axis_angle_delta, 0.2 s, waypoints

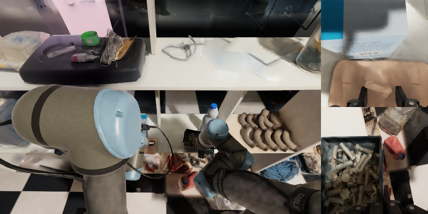R 348 -202 104, 11 -3 -99, -97 22 -11, 4. L 407 107 26, 34 0 -94, 1 -100 0, 42. Camera 58 3 868, 60 1 -80, 1 -100 0

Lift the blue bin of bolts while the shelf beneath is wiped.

right position: -0.2 -1.2 0.3; rotation: 0.00 -0.30 -0.95 1.6; gripper: 0.0
left position: 0.0 0.0 0.0; gripper: 0.1
